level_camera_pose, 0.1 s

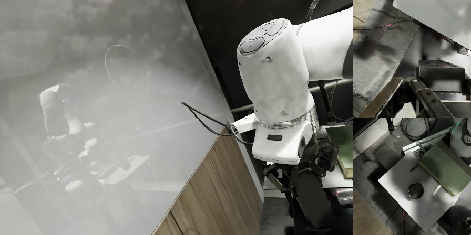R 158 326 341, 6 97 23, 100 -5 -7, 49. Camera 445, -9 18 98, 90 43 0
R540581335506597523600495493049

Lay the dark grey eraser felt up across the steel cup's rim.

R532580344507600507599493490010
